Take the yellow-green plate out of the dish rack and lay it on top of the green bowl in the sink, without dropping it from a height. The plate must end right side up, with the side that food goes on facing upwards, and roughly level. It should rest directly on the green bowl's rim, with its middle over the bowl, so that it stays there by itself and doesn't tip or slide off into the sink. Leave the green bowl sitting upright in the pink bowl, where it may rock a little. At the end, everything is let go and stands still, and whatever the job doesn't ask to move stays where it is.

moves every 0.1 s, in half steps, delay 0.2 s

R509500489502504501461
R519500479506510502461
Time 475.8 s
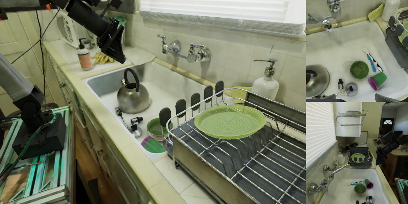C532 R472552408570568521528500404074

R535500456511518505475
R550504442517524506500
R552512448518522509509
R553520451520522513500
R554522454522522514500
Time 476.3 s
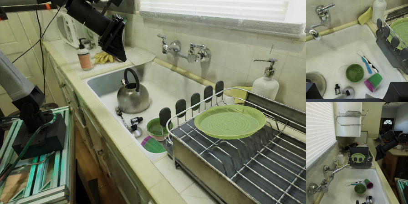C532 R478549399573566516517504402036

R553520451523522512500
R555520445523524512500
R555520445525524513500
R555520448525524513500
R554524446524526515500
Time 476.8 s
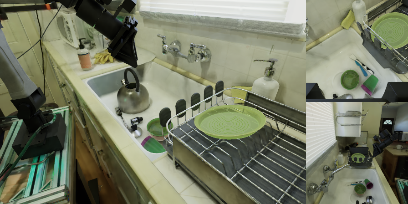C532 R490549384573567510498517401034

R549528446525526516500
R546530447526526519500
R543536444527526520500
R540540442528528523500
R534544448528526523500
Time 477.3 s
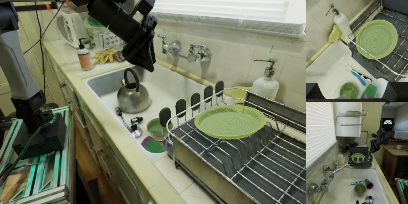C532 R504547370575566504480528406034

R535548446529528526500
R535552446530528527500
R534554448530526527500
R528572449529524526500
R523586453529522526500
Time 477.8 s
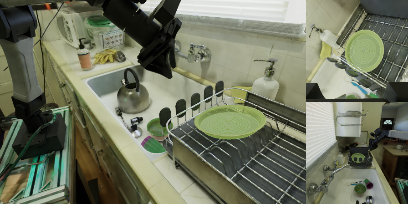C532 R515546356574568499463539416034

R524596456529520526500
R523600460525518523500
R519596467522514521500
R512588474519512519500
R511574479515510517500
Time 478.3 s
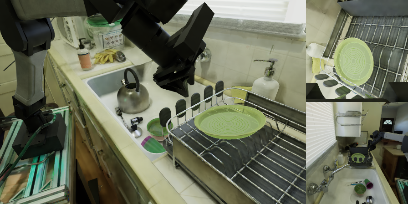C532 R523556345569572497450545426034

R511566483515508514500
R507560485513506513500
R503562488513506513500
R502562489512504515500
R502560489510504514500
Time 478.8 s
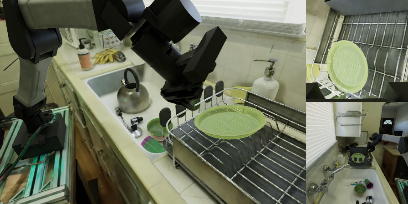C532 R526561341568573497446547430034

R504560491511504512500
R499562490512504515500
R501560491510504514500
R498558492510502514500
R492556497510502514500
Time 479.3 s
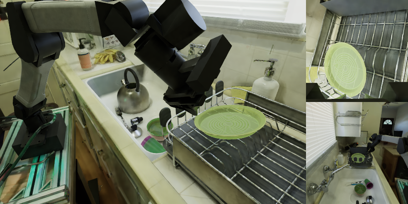C532 R527563339568573496445547431034

R494550498510502514500
R493550500510502514500
R493550500509502513500
R490548501509500513500
R489538502507500512500
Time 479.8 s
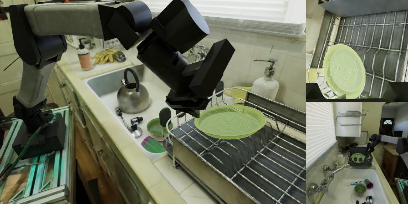C532 R528565339567574497444548432034

R488526504506500509500
R490514505503500507500
R494506506
R496504502
R498504503
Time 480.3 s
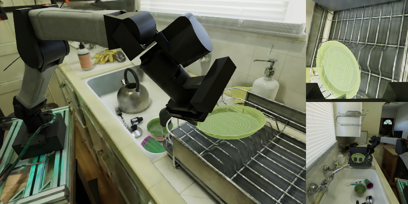C532 R527570338564577499442547434034

hold
hold
hold
R502494501
R502494501
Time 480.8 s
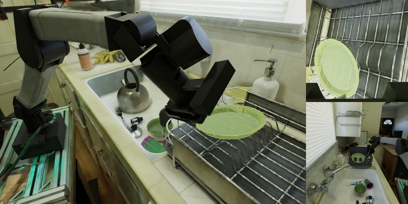C532 R526571339563578499441547434034

R500494500
R501494498
R501496498
R507504497497500498500
R513512494494500498500
R525532487487500499500
R536546481481502500500
R537548483482502498500
R541552484479500499500
R540542483479498496500
R542534479480498494500
R536524481483500494500
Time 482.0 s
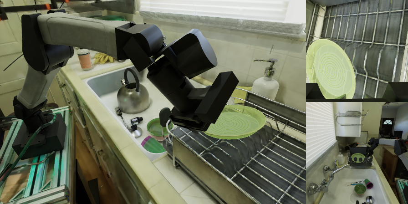C532 R529578338561579495439542433034

R537518483485500493500
R539510484487500491500
R541506488487498491500
R544502488488498490500
R538496489488498490500
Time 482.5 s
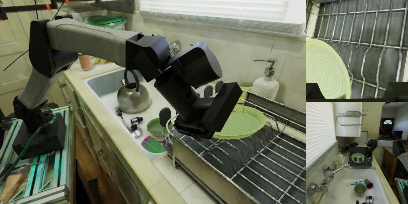C532 R531584337559580493439539432034

R535496489488498490500
R538496489488500490500
R536496488488500490500
R534494488489498491500
R528492490489498491500
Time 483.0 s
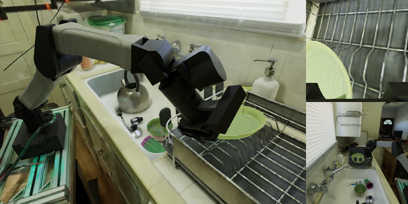C532 R534585337560580492439539431034

R526490488489500491500
R523492491491500492500
R523492491491500492500
R522492492493498493500
R519494493494498494500
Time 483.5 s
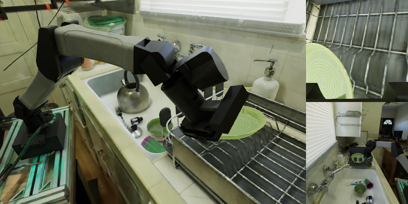C532 R535585337561579491439538430034

R510496495
hold
hold
hold
hold
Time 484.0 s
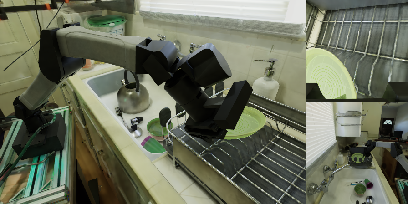C532 R538584336563577489441538429034

R497502501500500500466
R497502501500500500466
R497502501500500500480
R496504500501502503493
R494504501501502503493
R494504501501502503493
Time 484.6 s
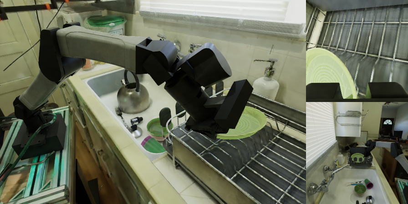C532 R538584336564576489442538428007

R498502496502506501493
R501500491503512499493
R507494481505522496493
R515488469507534493493
R517478463508536491493
R519468460508536488493
R510446462509526487494
R498430463510518485494
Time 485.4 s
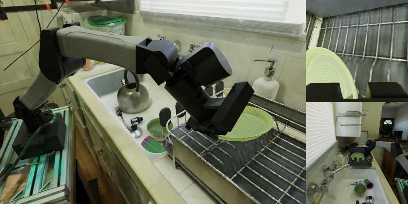C532 R540582334564575484435542437007

R474408462512510482494
R452392467516504479494
R436360470516498475495
R455362481510498473495
R458342487508494469495
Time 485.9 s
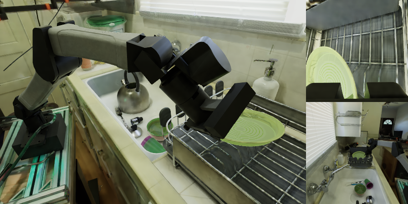C532 R535576327566574484432549445006

R463360505508490472495
R462376514511488476495
R471404522510490480495
R478426519507492485495
R482442517506494490495
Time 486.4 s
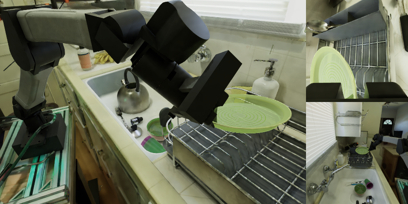C532 R530559323574566486438558446005

R487444516505494489495
R487444516505494489495
R487444513504496491495
R488448511501496491495
R488456507502498494495
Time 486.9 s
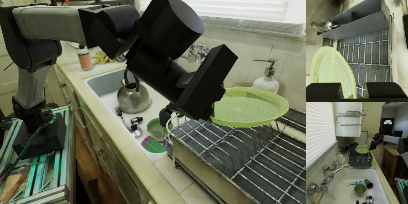C532 R529558324575565489441560446005

R492472505
R496492502
R500504500
R503504499
R505502496
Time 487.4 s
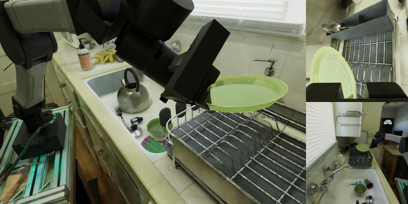C532 R527552325577563490443562446005

R507502497
R507506497
R504512498
R504514498
R504514498
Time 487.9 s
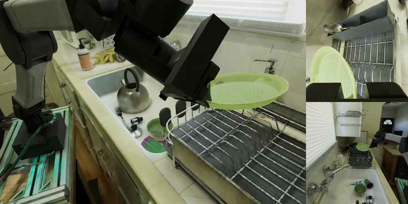C532 R528550325578562490443562446005

R504514498
R498514506
R492514516502500504495
R476514541506498506495
R461504561506496506495
R467480555
R470452564500494493495
R466444571499496490495
R455456581503496495495
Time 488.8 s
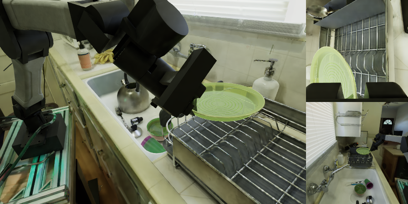C532 R522558333571570495438560449005

R455464585504494498495
R457470584504494498495
R451478583504494500495
R464482560
R463482557503498499495
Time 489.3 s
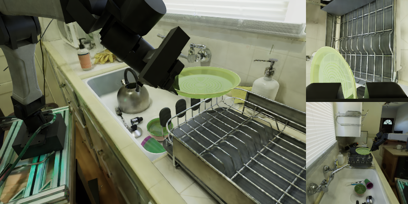C532 R513554348570572502439561450005

R456486564505498503495
R445490579506496506495
R457488560
R454494561504498505495
R448506562505498508495
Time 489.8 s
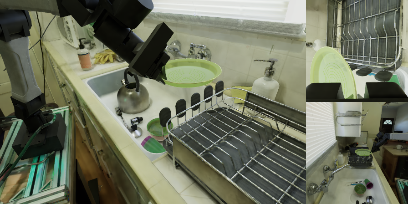C532 R507553361568573507439562450005

R442516567505498510495
R448528573503496509495
R452538571500496507495
R460542555498496506495
R475552543494496501495
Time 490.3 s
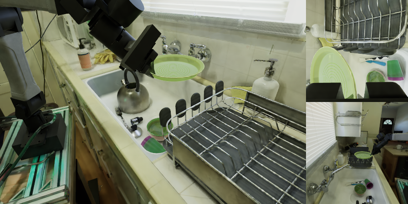C532 R498557374563577513437560451005

R489554536491496496495
R492560535489496495495
R498562537487494494495
R503560535487494494495
R507562533485494493495
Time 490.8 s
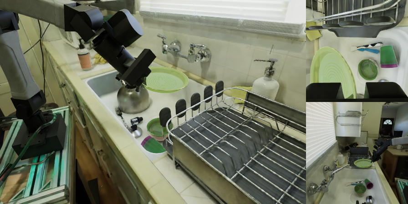C532 R492572384555582515434554447005

R510568533484494495495
R511578531484494499495
R510582528484494502495
R510572518486496503495
R506564513488498504495
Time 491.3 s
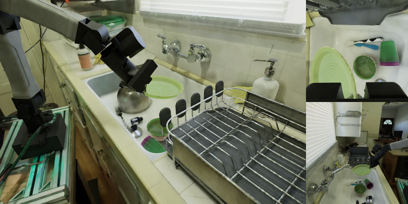C532 R491584393553584514438550439005

R505554510489498502495
R505550510490498501495
R500550512492498502495
R499546509492498502495
R497542508492498502495
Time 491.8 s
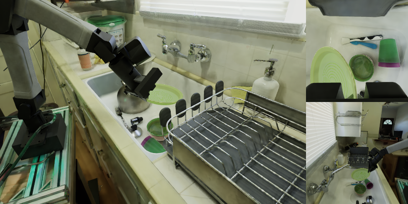C532 R492592396550586512438545436005

R498540506492498502495
R498540506492498502495
R496540507493498503495
R496538507493498503495
R495532504493500503495
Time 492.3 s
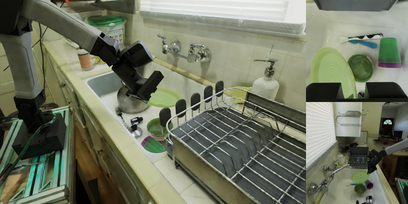C532 R492595398549587511438543434005

R494528501
R496524500
R496522500
R496522500
R496522500
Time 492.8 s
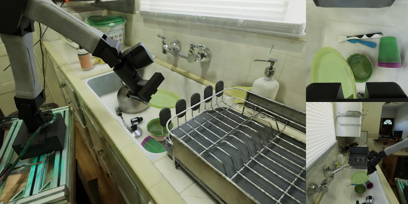C532 R492597398548587510438542433005

R496520500
R496514500
R498506499
hold
hold
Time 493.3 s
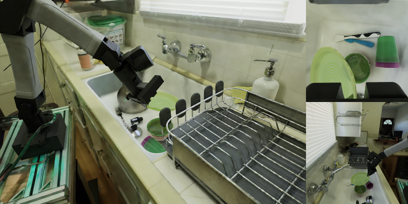C532 R491600398547588508438540433005

hold
hold
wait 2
R501514498
R502528497500498500495
R505556496500496500495
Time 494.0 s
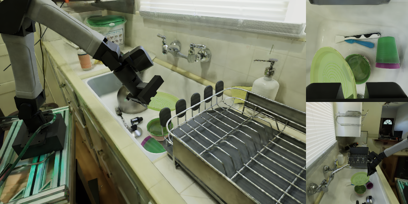C532 R492600398548588508438540433005

R507578493
R508574491
R513562491500494496495
R520544491501494491495
R524532492502494489495
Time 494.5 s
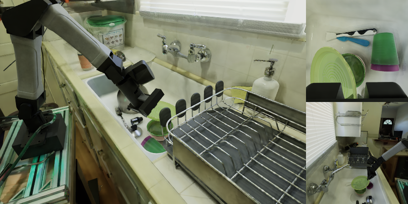C532 R490614398544589508437537432005

R520528491503496492495
R514520493502496494495
R510518495502496497495
R508516495502496497495
R505520496
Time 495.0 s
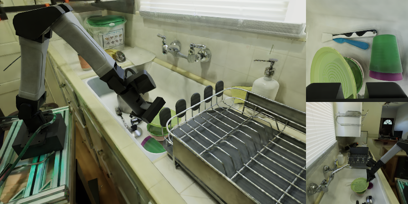C532 R492620397547588508439539431005

R503520495
R503516495
R503514495
R503514495
R502512497
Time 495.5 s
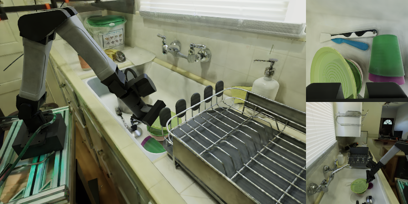C532 R493623397547588508439539431005

R500510496
R500506496
R500504496
R500504496
R499504494
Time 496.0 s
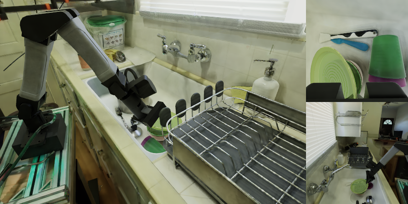C532 R493624397548587508439540431005

R498504496
hold
hold
hold
hold
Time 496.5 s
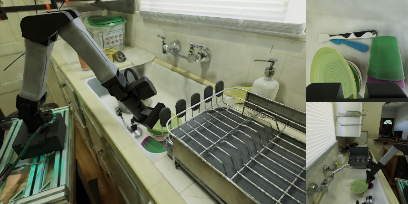C532 R493625396548587509440540431005

hold
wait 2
R498510499497500505509
R498518496493500507500
R495534492487500513500
R498540489481500514500
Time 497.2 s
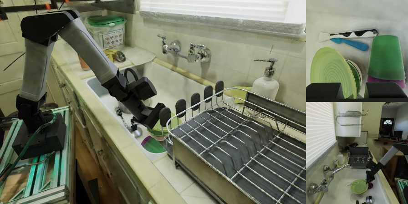C532 R492626397546588510440539431005

R499540487480500513500
R493542486480500513500
R488536485484502511500
R488532485486502510509
R490524486486502507527
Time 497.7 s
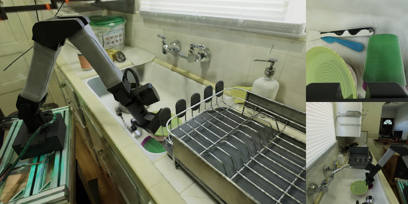C532 R492633396542590507439534429007

R491520487487502509527
R495512490488502507515
R498504492491502503500
R500502493491500503500
R500502493491500503500
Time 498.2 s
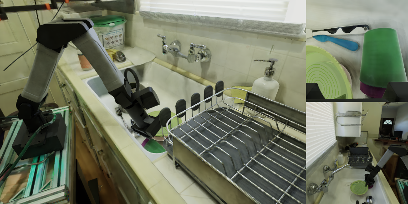C532 R491636395541591505438532429033

R500502493491500503500
R499502494493500503500
R495496497
R494492498
R492480497
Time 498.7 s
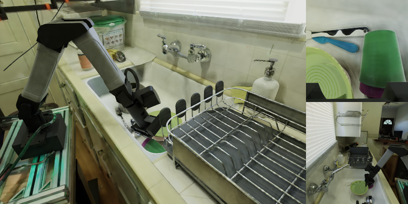C532 R492636395540591501438529427033

R492468497
R493452496
R498432499
R504402498
R511378498503500492500
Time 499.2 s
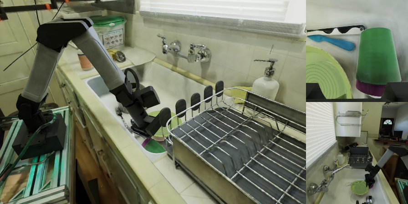C532 R489635394536593500436524427033

R514354497504502491500
R511344498503500492500
R501366498503500495500
R492394497
R483438496
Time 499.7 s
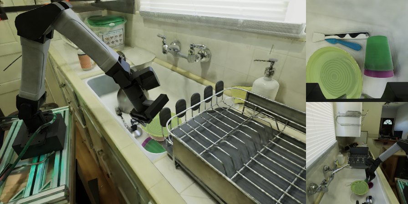C532 R492613394540592500438527427033

R481464497
R488474497
R497470498
R503468499504502493500
R506468499504502491500
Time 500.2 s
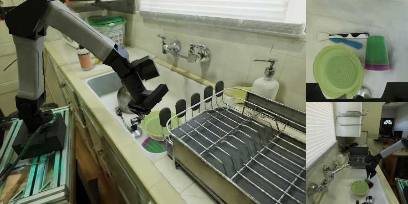C532 R489609394536593500437524426033

R508470498504502491500
R507476500504502493500
R502492501
R500502504
R498504503
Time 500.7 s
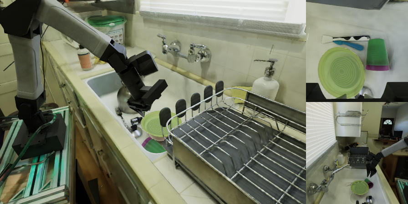C532 R490604393540592500437527427033

R498504503
R500504504
R498504503
R498504503
R499504502
R499504502
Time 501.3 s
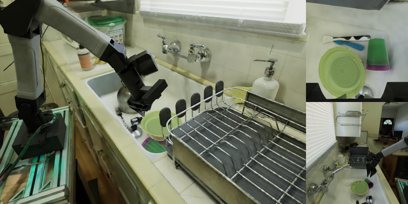C532 R490604393540592500437527427033

R499504502
R499504502
hold
R498504499
R498504499
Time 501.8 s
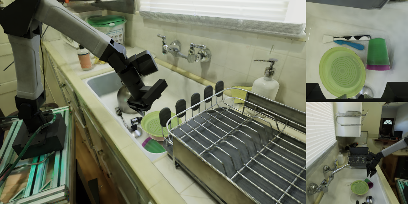C532 R490604393540592501437528427033

R498504499
R498504499
R498504499
R497504501
R500504500
